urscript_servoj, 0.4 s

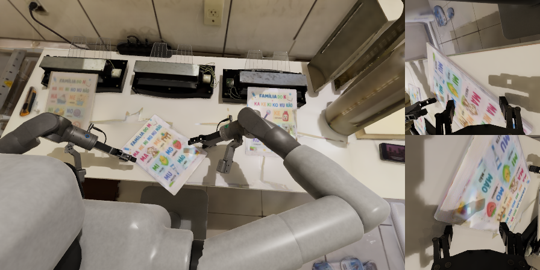R joints 83 68 -110 -98 -50 -53 -5, 333 -163 40, -9 70 -71, -10 70 71, 72. L joints -42 70 65 -117 41 -56 -24, 251 98 42, -16 -70 -70, 16 68 -71, 72. Camera 94 -201 762, 36 3 -93, 8 -100 0
servoj([1.4511, 1.1911, -1.9131, -1.7123, -0.8645, -0.9287, -0.0809]) # right
rq_move(1) # right
servoj([-0.7260, 1.2267, 1.1328, -2.0444, 0.7153, -0.9782, -0.4179]) # left
rq_move(2) # left

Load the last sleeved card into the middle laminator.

servoj([1.4483, 1.2392, -1.9214, -1.7933, -0.8891, -0.9187, -0.0730]) # right
servoj([-0.7281, 1.2395, 1.1256, -2.0160, 0.7331, -1.0101, -0.3868]) # left
rq_move(0) # left
